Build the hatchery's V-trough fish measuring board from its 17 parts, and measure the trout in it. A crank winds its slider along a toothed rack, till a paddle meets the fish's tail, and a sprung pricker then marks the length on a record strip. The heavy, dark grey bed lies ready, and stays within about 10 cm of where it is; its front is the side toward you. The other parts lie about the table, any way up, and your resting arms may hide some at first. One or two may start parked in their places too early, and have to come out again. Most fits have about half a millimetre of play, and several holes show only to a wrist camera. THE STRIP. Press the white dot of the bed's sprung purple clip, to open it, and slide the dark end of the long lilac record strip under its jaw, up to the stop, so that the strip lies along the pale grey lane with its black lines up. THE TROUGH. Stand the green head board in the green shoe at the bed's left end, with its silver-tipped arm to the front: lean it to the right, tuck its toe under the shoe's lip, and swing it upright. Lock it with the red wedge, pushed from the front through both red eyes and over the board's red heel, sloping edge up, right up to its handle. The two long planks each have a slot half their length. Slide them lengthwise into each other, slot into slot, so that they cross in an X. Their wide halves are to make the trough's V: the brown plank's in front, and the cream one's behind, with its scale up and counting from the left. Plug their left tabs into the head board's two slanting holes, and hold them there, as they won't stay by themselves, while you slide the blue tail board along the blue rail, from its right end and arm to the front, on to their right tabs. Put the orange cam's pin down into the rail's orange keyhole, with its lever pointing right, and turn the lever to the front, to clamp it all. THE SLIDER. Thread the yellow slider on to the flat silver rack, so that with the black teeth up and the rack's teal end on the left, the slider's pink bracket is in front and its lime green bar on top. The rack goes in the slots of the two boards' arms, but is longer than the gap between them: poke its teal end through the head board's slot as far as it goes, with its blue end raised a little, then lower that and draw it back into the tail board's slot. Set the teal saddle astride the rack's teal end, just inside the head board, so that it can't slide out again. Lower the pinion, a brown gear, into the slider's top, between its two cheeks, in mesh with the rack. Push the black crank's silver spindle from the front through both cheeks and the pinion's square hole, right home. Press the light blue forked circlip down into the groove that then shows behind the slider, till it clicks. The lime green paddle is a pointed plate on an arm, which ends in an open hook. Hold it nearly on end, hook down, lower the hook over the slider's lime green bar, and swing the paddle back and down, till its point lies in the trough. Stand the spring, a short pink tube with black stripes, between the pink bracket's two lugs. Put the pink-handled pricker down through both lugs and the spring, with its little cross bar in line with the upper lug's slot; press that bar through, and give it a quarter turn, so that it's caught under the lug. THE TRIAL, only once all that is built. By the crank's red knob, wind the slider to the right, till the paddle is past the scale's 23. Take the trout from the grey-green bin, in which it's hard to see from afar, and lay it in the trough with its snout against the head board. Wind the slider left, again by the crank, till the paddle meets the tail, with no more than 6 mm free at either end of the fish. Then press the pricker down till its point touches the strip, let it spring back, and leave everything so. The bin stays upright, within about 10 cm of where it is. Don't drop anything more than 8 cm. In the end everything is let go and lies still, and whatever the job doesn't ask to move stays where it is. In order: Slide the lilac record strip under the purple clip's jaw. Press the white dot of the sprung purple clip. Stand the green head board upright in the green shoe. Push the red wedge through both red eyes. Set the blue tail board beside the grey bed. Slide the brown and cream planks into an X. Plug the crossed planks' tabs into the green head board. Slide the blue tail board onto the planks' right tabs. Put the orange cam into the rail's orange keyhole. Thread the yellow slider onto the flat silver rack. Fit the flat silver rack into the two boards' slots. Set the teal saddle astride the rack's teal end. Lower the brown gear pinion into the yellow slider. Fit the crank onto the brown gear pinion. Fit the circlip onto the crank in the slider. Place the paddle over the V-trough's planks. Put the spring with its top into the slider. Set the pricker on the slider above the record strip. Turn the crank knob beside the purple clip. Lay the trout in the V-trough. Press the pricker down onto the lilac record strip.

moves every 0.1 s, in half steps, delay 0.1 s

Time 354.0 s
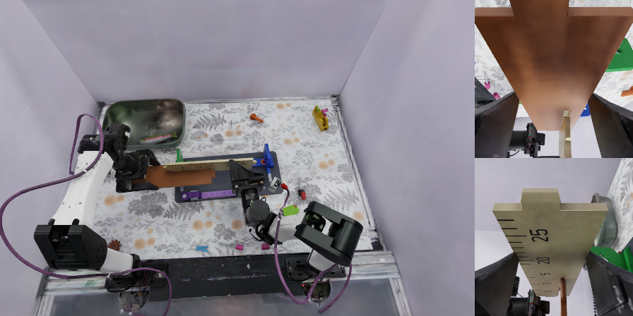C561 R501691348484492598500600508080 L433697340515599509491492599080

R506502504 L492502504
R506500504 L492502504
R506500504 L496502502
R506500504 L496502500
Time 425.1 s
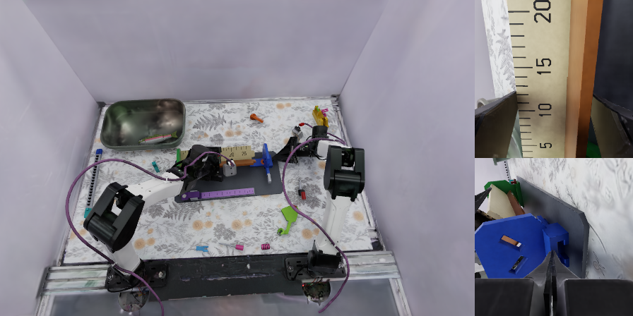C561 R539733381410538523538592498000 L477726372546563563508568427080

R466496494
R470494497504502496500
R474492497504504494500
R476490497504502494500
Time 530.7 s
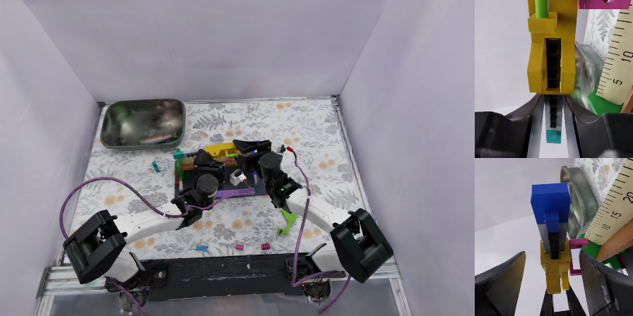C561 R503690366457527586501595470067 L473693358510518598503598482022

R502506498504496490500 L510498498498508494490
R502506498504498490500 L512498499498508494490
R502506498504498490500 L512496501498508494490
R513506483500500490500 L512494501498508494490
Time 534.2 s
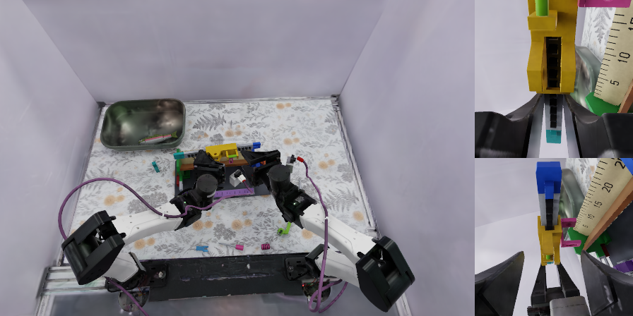C561 R511689355462532587508595469068 L474693358513519597503598480022

R563524489492530466500
R567520487492530460500
R569512489492530458500
R569502487494530456500 L506486500492506502490
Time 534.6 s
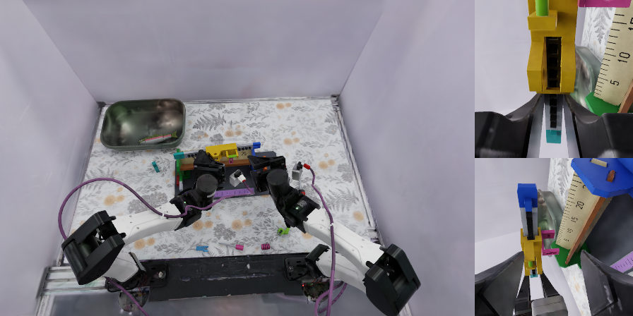C561 R518694352478541588517591462068 L474693358513519597503598480022

R569494485496528454500 L510476498484510503490
R571490481498526452500 L522476499470518501490
R575490477498524450500 L532492497460526500490
R577484475498522448500 L532528493448526502490
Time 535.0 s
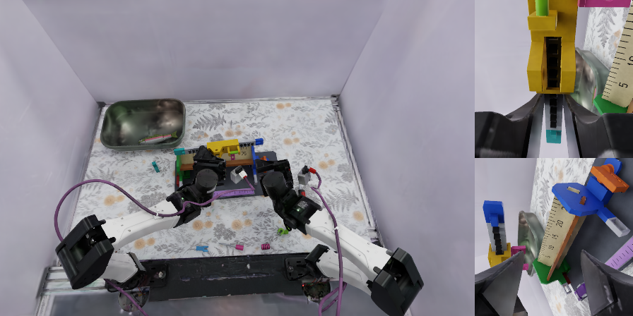C561 R525696349496547588529585457068 L476685359517521596506597477022

R577480471498522446500 L531562483438526507490
R578474468499518444500 L525584473430524509490
R578470464499516444500 L522590465428520509490
R578466458499512442500 L516594461426514509490
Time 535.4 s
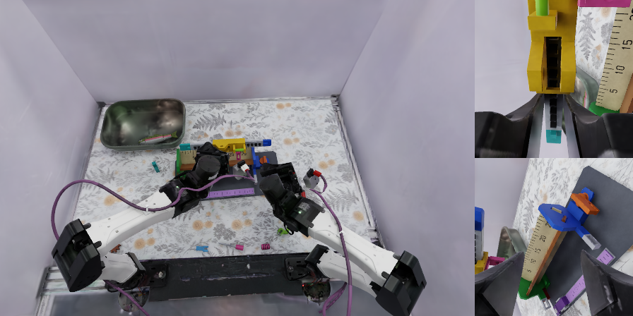C561 R532695345513547588543577453068 L481682358528539588507591458022

R574464453497508442500 L512600457423510511490
R566464447497502442500 L506602452421506512490
R561466445495496444500 L498598448421502512490
R543486444494488452500 L492592446421498510490
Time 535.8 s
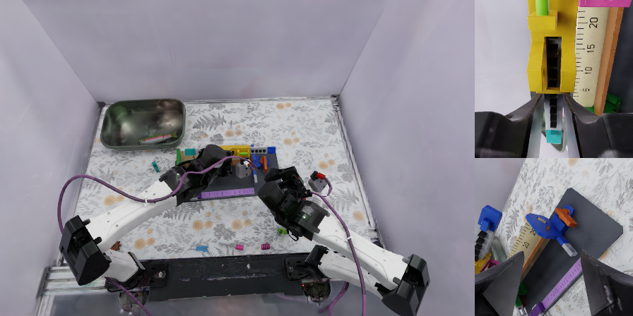C561 R538691339523544587558566452068 L484686355532560573506576435022

R528504447494482460500 L487590441422496508490
R516536457495484470500 L483586443426496509490
R512566466495486476500 L481584443428496509490
R513576477495492478500 L480578449438496509490
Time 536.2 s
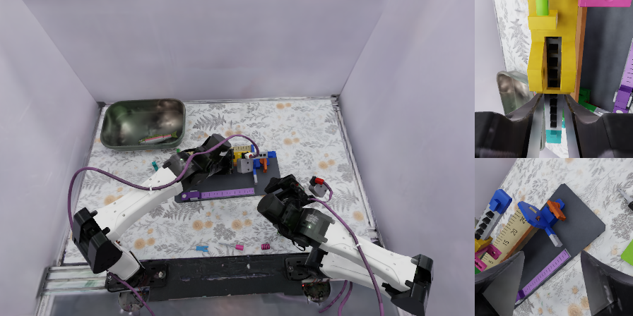C561 R538693331519543588570557457068 L485690352531577556509556418022

R511574486499494486500 L482578453440498507490
R504570492502496494500 L482578457440498505490
R504566496 L484574461444500505490
R512566495502498494500 L487582471448502502490
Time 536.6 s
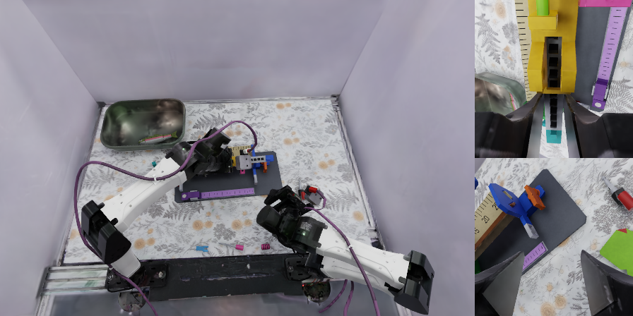C561 R540707328518545587576549458068 L483694350530586541512539409022

R516562495502500494500 L491592478450506498490
R524570491502500492500 L495598484452506494490
R518548493502500494500 L493614484456508494490
R510520498 L491620482460510492490
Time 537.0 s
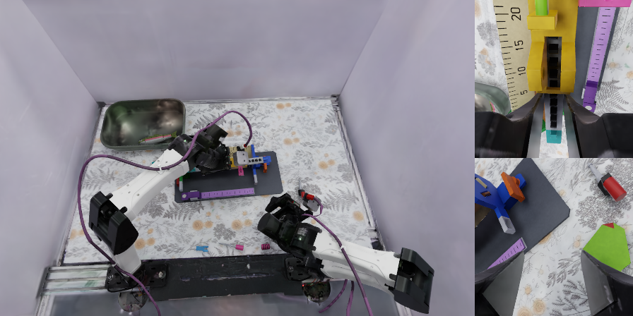C561 R542719326519546587579546458068 L482702351533590529515525404022

R502494504 L491620476464510492490
R502490504 L491612474468512495490
R506492504 L491600472472512497490
R506494502 L491588468474512497490
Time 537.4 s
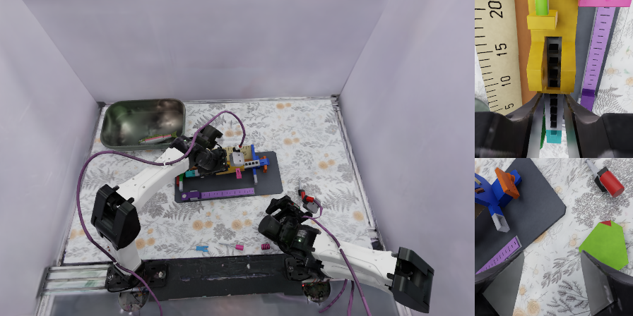C561 R542721326518546587578547459068 L480712352536591522517517403022

R506494502 L490580463474512499490
R508496502 L488574461474510501490
R506498502 L486570461476510501490
R506498500 L484572459476510503490
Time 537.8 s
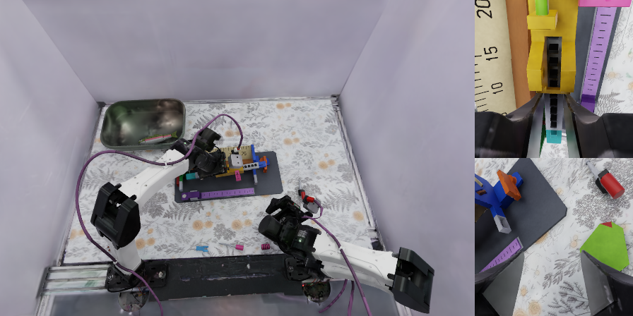C561 R542720326518545587578547459068 L480717352538590520517515403022

R504500500 L482572457474510503490
L482566457474510503490
L484562459474510501490
L486560459476510503490
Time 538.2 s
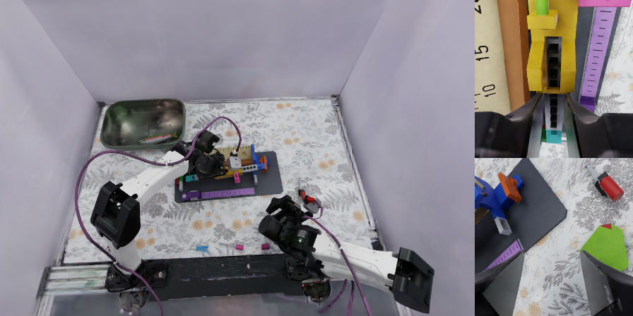C561 R543720326519544588578547459068 L479720352538591519517513402022

L488556457476510503490
L490554457476510503490
L490552457476510503490
L490552457476510503490
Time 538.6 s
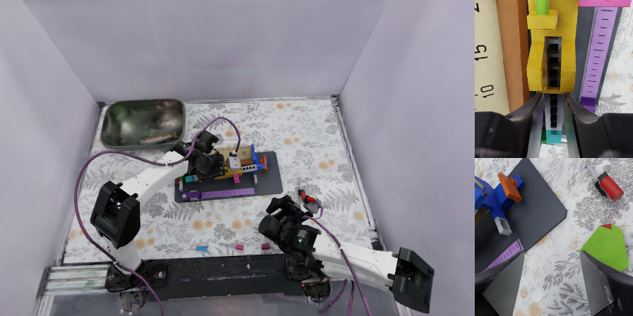C561 R543720326519544588578547459068 L478721352538590519517513402022

L488552457476510503490
L488546461478510503490
L491532472484508503490
L495512480490504502490
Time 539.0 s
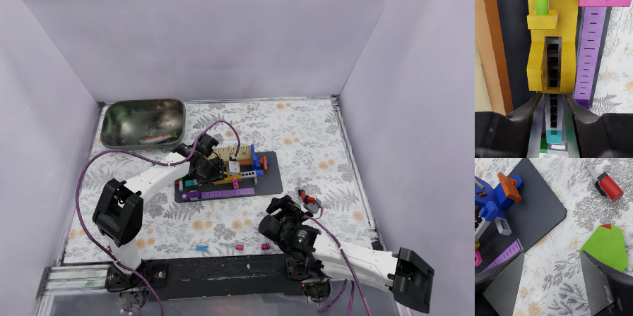C561 R543720326519544588578547459068 L478726349538592511514506401022

L499500488
L498496494
L498496496
hold
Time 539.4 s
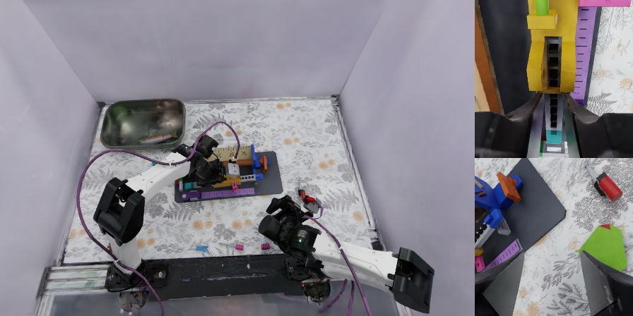C561 R543720326519544588578547459068 L477727347538592507512503401022

hold
L500496502
L500496502
L500496502
L500496502
hold
L500496502
L500496502
L496496504
L494494504504500502490
L490494504
L488494503
L486492503
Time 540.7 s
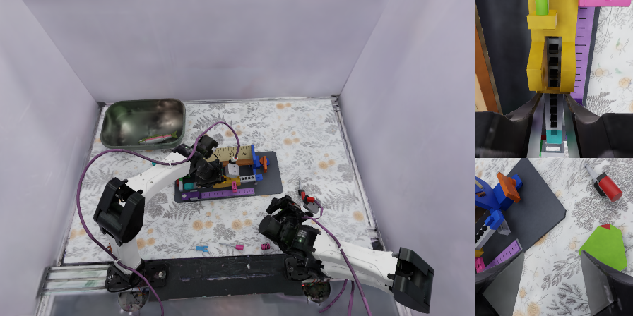C561 R543720326519544588578547459068 L477728346537592507512502401022

L484492505
L482490505506500502490
L480490505506502502490
L478490505506502502490
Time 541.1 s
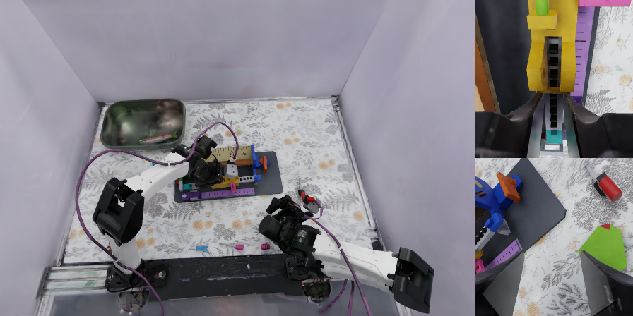C561 R543720326519544588578547459068 L475728346537593506512502401022

L476490505506500502490
L478492505
L480494505
L482496503
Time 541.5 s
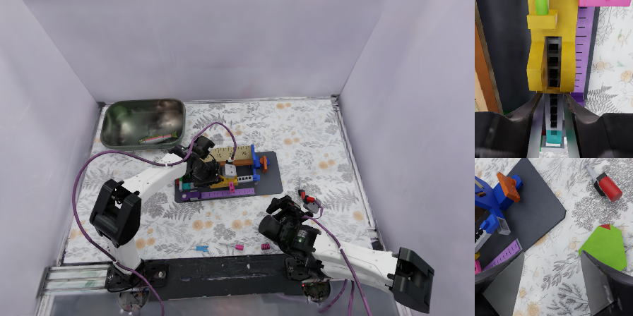C561 R543720326519544588578547459068 L474727346538592508512503401022

L486498501
L486498501
L488498501
L490498502
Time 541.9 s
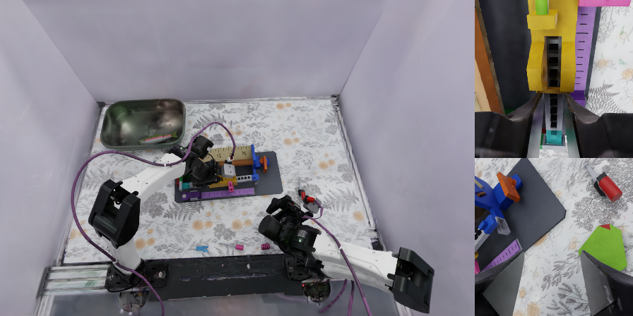C561 R543720326519544588578547459068 L473727347537592508512504401022

L494498500
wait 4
L496498500
L492498500
L488500499
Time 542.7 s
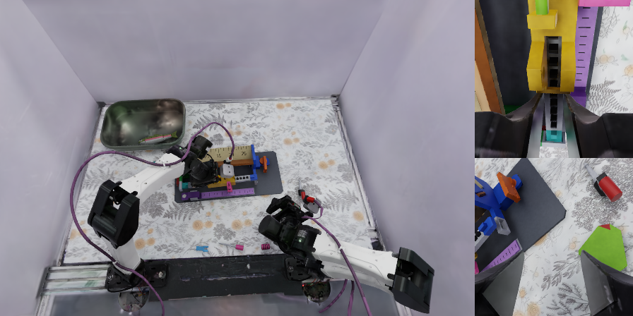C561 R543720326519544588578547459068 L472727346536593508512504401022

L482500499
L482500501500500500490
L480500501
L484500501
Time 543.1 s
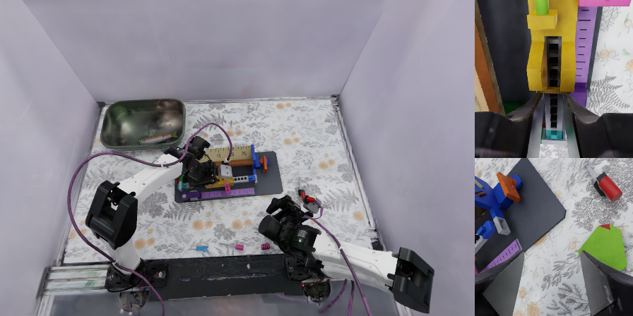C561 R543720326519544588578547459068 L470727346536593508512505401022

L488498501
L494498502
hold
hold
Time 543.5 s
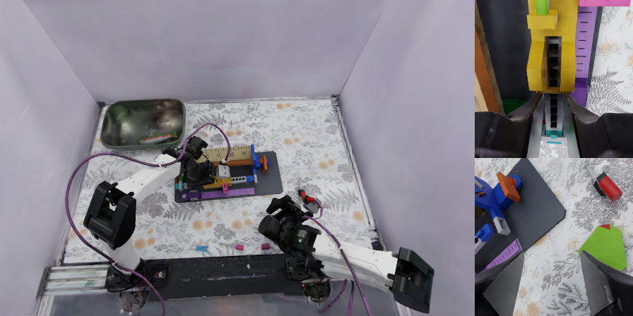C561 R543720326519544588578547459068 L468727346536593508511504401022

hold
hold
hold
hold
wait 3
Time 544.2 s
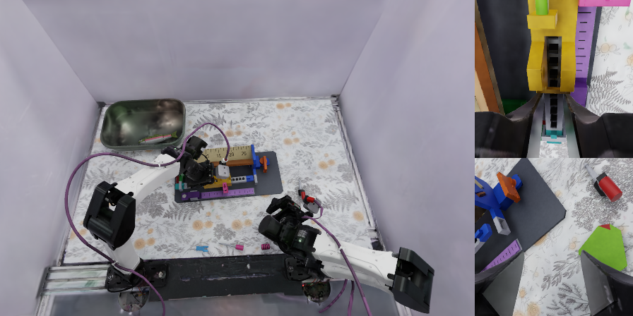C561 R543720326519544588578547459068 L468727346536593508511504401022

hold
L498502500502498506490
L498506500502498510490
L502508500499498512490
L508510500499500514490
L506510500499498514490
L506508502499498512490
L506508504499498512490
L506506504500498510490
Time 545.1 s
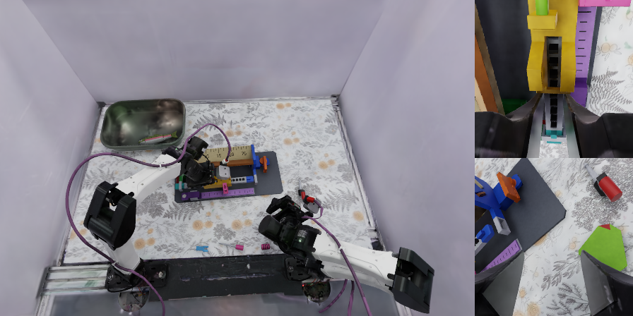C561 R543720326519544588578547459068 L468728346535593508511505401022

L506506504500498510490
L506506506500498510490
L506506506500496508490
L504504504
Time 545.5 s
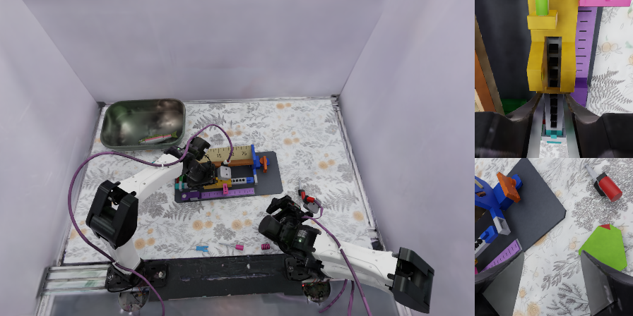C561 R543720326519544588578547459068 L468728346531595508510505401022

hold
hold
hold
hold
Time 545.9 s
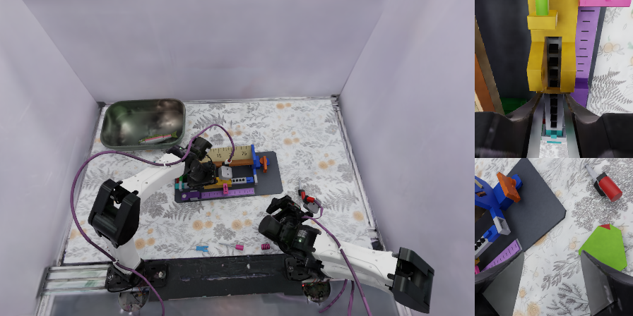C561 R543720326519544588578547459068 L468729346530595508512505401022

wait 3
L504500500
L506500500
L508500500
L512500501
